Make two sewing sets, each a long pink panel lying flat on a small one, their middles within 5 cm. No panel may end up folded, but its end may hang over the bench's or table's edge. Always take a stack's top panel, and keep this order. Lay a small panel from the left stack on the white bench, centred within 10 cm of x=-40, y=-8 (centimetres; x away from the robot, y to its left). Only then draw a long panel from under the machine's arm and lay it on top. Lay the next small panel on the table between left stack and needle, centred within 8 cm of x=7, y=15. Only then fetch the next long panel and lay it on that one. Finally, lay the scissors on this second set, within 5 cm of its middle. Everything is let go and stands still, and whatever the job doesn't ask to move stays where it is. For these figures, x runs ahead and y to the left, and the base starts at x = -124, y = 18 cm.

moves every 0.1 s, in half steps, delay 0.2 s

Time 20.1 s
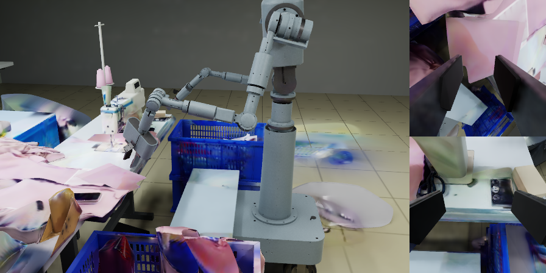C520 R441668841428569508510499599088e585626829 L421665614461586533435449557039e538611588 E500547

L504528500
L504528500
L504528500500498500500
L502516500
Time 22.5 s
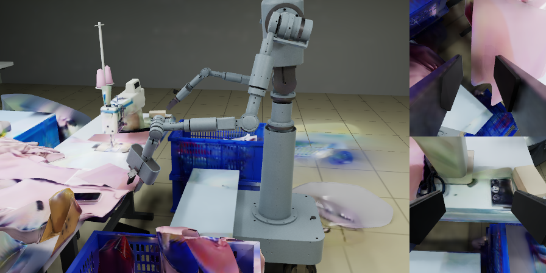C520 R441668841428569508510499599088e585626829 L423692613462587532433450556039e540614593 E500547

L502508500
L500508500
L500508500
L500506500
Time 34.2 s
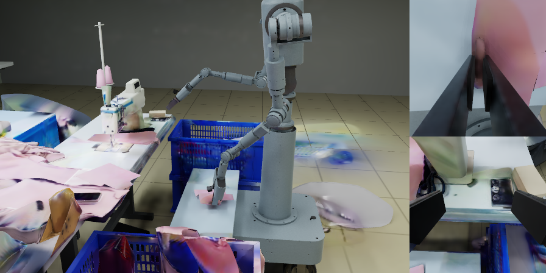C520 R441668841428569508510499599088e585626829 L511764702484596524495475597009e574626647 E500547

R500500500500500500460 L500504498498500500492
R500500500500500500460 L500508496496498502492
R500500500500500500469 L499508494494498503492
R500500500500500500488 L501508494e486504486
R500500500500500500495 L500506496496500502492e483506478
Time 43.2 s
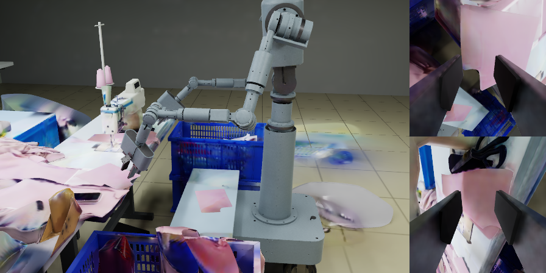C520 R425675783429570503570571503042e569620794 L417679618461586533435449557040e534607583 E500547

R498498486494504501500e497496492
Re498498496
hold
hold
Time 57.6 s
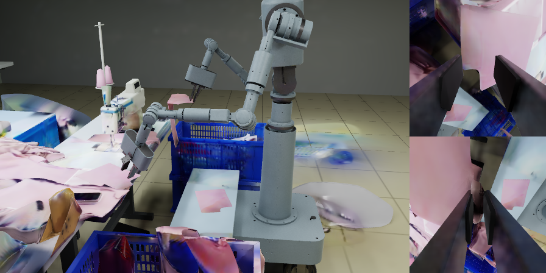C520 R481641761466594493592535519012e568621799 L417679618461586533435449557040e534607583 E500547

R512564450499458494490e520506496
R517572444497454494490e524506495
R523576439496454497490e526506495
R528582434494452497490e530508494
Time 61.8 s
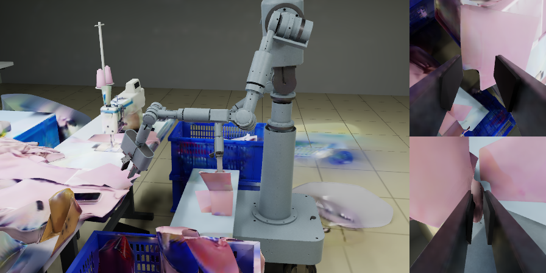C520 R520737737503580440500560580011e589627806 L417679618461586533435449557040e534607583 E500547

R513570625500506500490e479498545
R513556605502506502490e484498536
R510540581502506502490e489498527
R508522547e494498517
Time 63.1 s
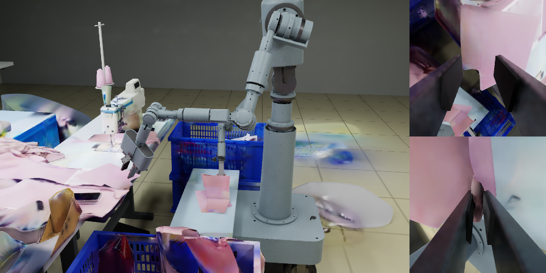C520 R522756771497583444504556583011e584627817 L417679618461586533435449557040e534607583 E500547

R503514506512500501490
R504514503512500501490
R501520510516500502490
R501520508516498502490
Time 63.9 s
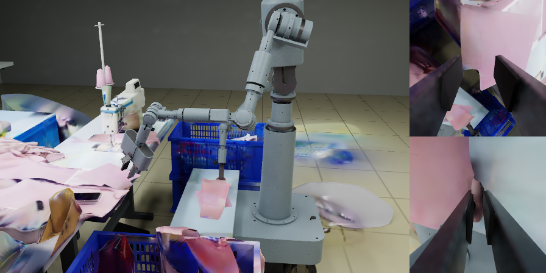C520 R523764774495593464503536593011e587628815 L417679618461586533435449557040e534607583 E500547

R500512504510500501490
R500510504510500501490
R500510504508500501490
R500508502506500501490
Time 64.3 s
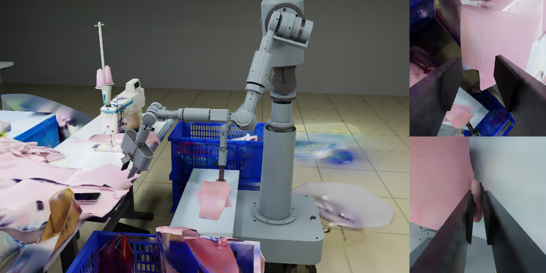C520 R523767775494596471503529596011e586628813 L417679618461586533435449557040e534607583 E500547

R500506504506500499490
R500506502506500499490
R498506502504500502490
R500508502504500502490
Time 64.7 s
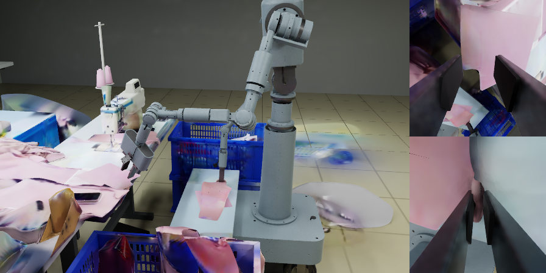C520 R523768776494597476503524597011e585627812 L417679618461586533435449557040e534607583 E500547

R500508504506502501490
R500506504506500501490
R500506502506500501490
R500506502506500499490
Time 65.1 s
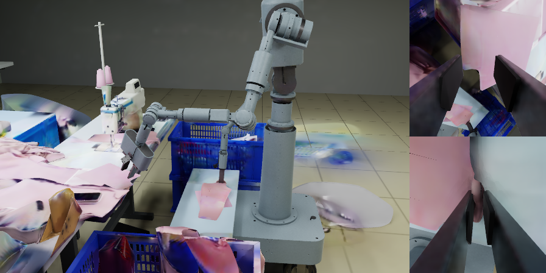C520 R523770777493598480504520598011e584627810 L417679618461586533435449557040e534607583 E500547

R500506502506500499490
R498506504506500501490
R500508502506500501490
R500504500
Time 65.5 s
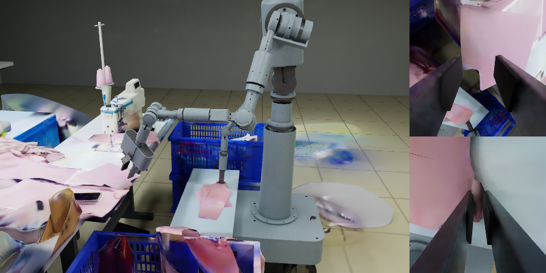C520 R523772778493599486504515599011e583627809 L417679618461586533435449557040e534607583 E500547

hold
hold
hold
R500500500500500500530
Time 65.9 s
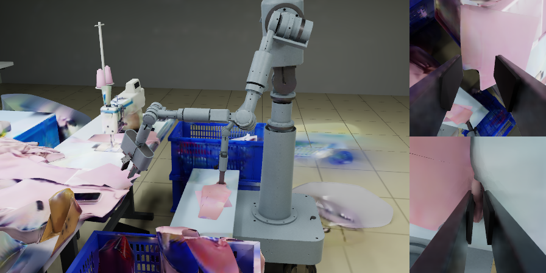C520 R524772778493599487504513599011e582627808 L417679618461586533435449557040e534607583 E500547

R500500500500500500530
R498500500500500500518
hold
hold
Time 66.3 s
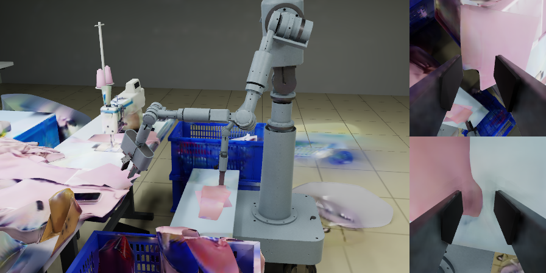C520 R523772778493599487504513599041e582627808 L417679618461586533435449557040e534607583 E500547

hold
R500480504
R501460510
R491440511498506502500
R479424513496514502500
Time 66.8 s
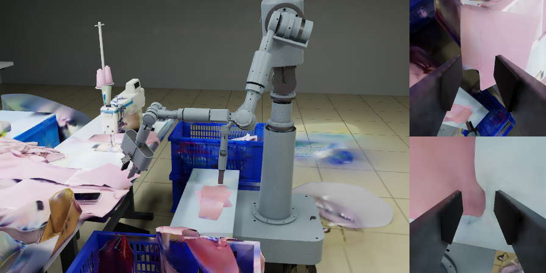C520 R522767778492599487504514599041e586627810 L417679618461586533435449557040e534607583 E500547

R460434501494524503500
R439444495493532507500
R435448492491534507500
R436448490491534505500
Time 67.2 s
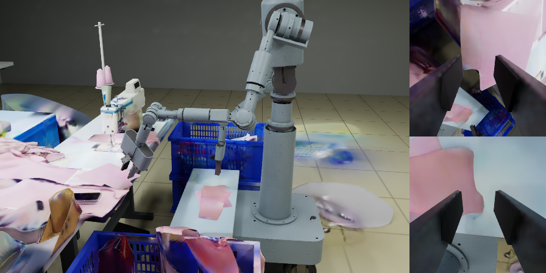C520 R514753779487598485520517596041e594628814 L417679618461586533435449557040e534607583 E500547

R436448490491534505500
R434446490491534507500
R436448490493532507500
R434446490493532507500
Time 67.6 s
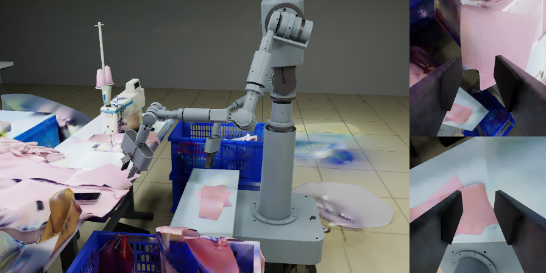C520 R502744778479596483541524588041e594628812 L417679618461586533435449557040e534607583 E500547

R434446490491534507500
R434446490491534505500
R434446488491534505500
R432444488491534507500
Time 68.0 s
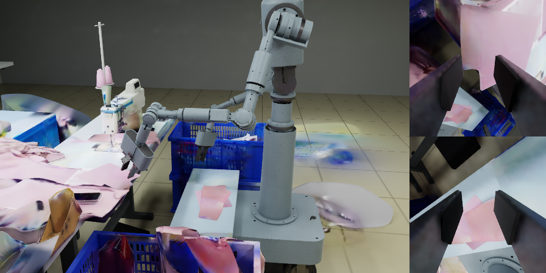C520 R487731775470594484563532571041e591627806 L417679618461586533435449557040e534607583 E500547

R434446488493534507500
R432446488493534507500
R432444488491532507500
R430444490491532505500
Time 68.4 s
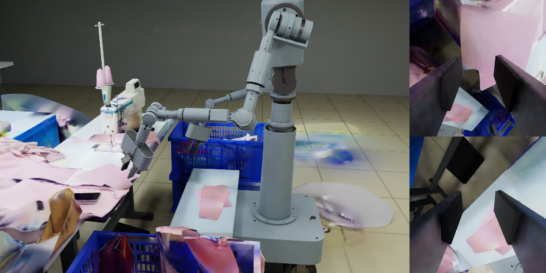C520 R473720773461591487577539550041e587626799 L417679619461586533435449557040e534607583 E500547

R424438491493530505500
R418432492493526505500e446484486
R414430490493524505500e439482493
R412430492495524507500
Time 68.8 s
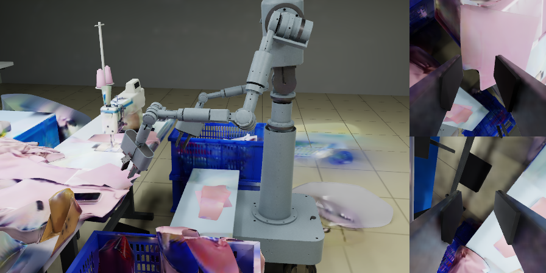C520 R459709772456589491584544531041e579623793 L417679619461586533435449557040e534607583 E500547

R415430494495526505500
R414428492493524505500
R429440493495520505500e440476505
R449456494497516504500e453484514
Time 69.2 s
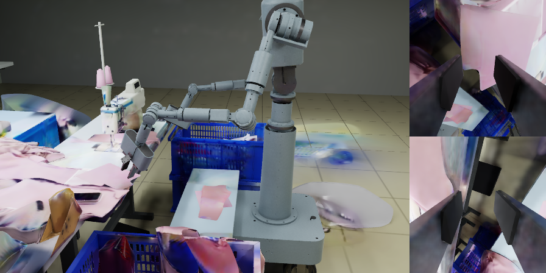C520 R439692771451587496587549510041e565618790 L417679619461586533435449557040e534607583 E500547

R470476500500506502500
R492494501
hold
hold
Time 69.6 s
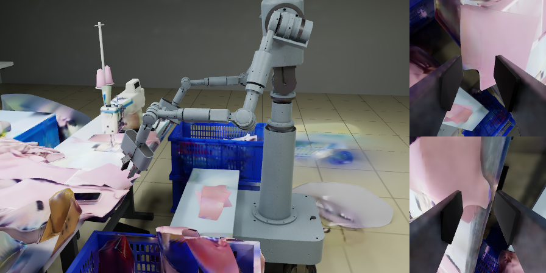C520 R432686770450586498586550503041e558615790 L417679619461586533435449557040e534607583 E500547

hold
L500512498
L498524498
L496526498
L496526500
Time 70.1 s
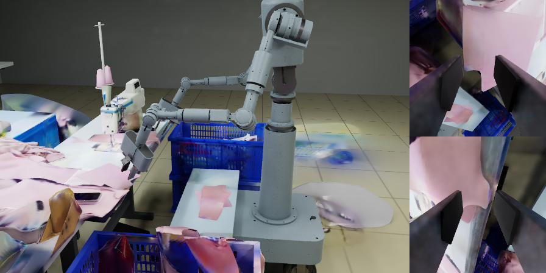C520 R432686770450586498586550503041e558615790 L417682617462587532435450557040e534607583 E500547

L498522500
L498520500
L498516498
L498516500
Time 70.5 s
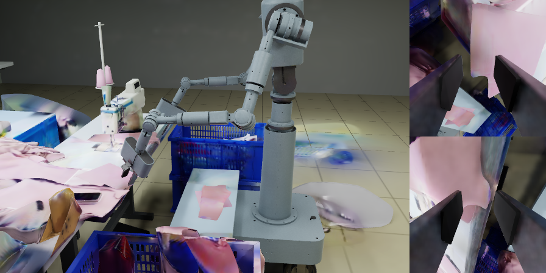C520 R432686770450586498586550503041e558615790 L417687616462587532435450557040e533607584 E500547

L498514500
L500514500
L500512500
L500512502
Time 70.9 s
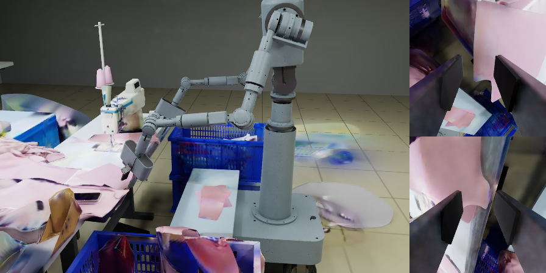C520 R432686770450586498586550503041e558615790 L416690616462587532435450557040e533607585 E500547

L498510500
L500510500
L500508500
L500508500
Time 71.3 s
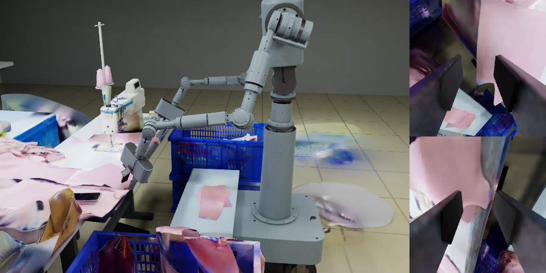C520 R432686770450586498586550503041e558615790 L416692616462587532435450557040e532607586 E500547

L498506500
L498506500
L500508502
L500508502
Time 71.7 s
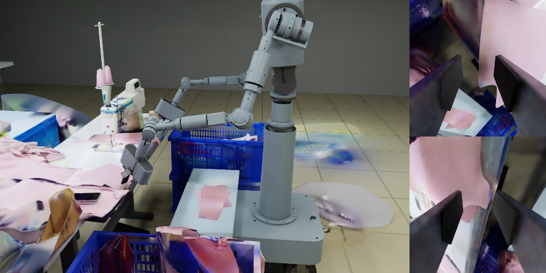C520 R432686770450586498586550503041e558615790 L416694616462587532435450557040e532607587 E500547

L500508500
L500508500
L500508500
L500506500
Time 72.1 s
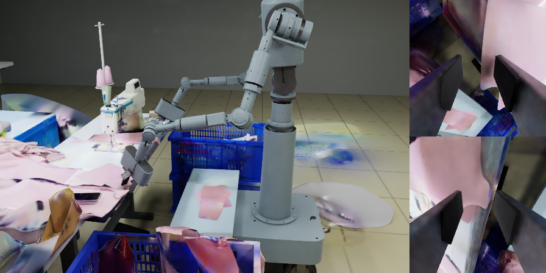C520 R432686770450586498586550503041e558615790 L416696616462587532435450557040e531608587 E500547

L500504500
hold
hold
hold
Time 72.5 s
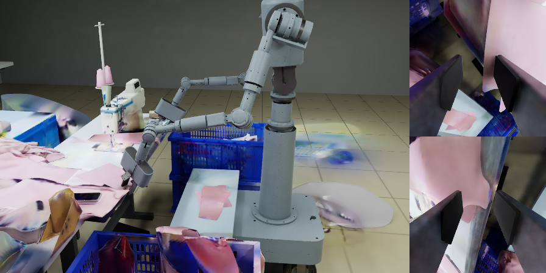C520 R432686770450586498586550503041e558615790 L416697616462587532435450557040e531608588 E500547

hold
L496500502502502500500
L495500505
L493498505
L495500505
L495500505
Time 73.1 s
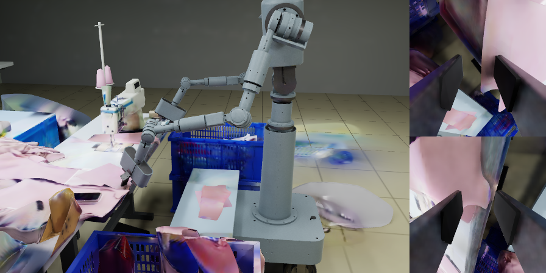C520 R432686770450586498586550503041e558615790 L415697617462586533435450557040e530607588 E500547

L495500505
L496500502
hold
hold
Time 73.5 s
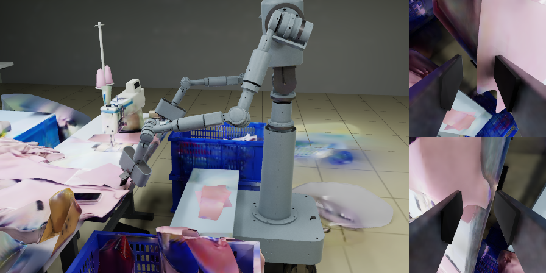C520 R432686770450586498586550503041e558615790 L414696618462586534435450557040e529607589 E500547

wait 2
L500500502500500500460
L500500500500500500460
L500500500500500500477
L500500500500500500489
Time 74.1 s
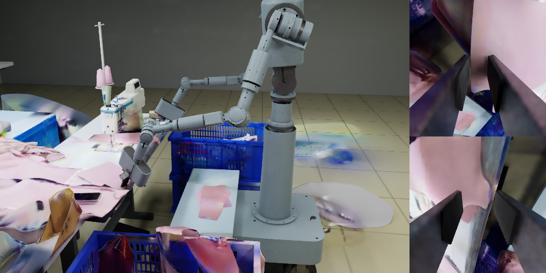C520 R432686770450586498586550503041e558615790 L414696618462586534435450557011e529607589 E500547

L500500500500500500490
L500500500500500500490
L503468522498498500490
L503436544498496500490
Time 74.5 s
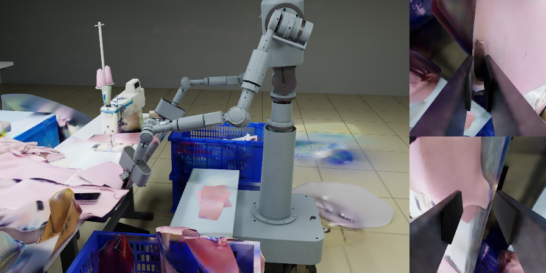C520 R432686770450586498586550503041e558615790 L414696618462586534435450557011e529607589 E500547

L505442562498488498490
L501450574498478498490
L504456584498476496490
L504454580498478496490
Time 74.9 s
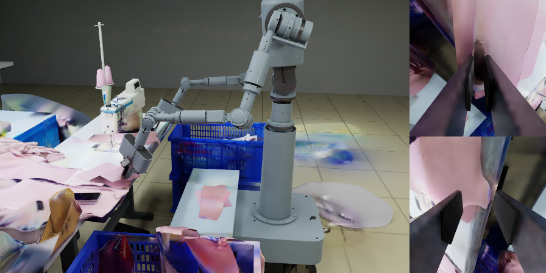C520 R432686770450586498586550503041e558615790 L414685627460587529430451552011e531609591 E500547

L502470550500488500490
L500492516
hold
hold
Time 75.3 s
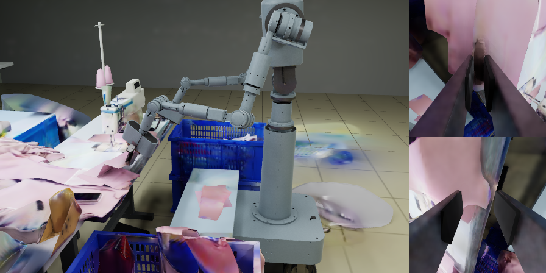C520 R432686770450586498586550503041e558615790 L414677642458588524424452543011e532613600 E500547

hold
L498504502500498500490e497500506
L496514515500492498490e494504521
L492526531500484496490e489506542
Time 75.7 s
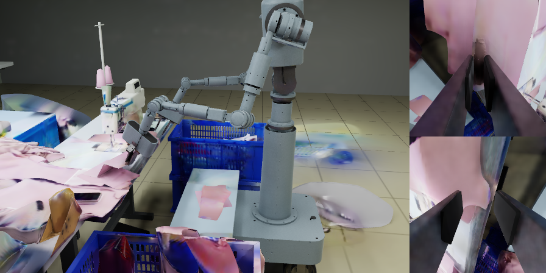C520 R433686770450586498586550503041e558615790 L414678642458588524424452543011e532613601 E500547

L488534550500480496490e486508564
L486536568500476496490e484506581
L486534586500472496490e481502593
L486528602498472500490e482498601
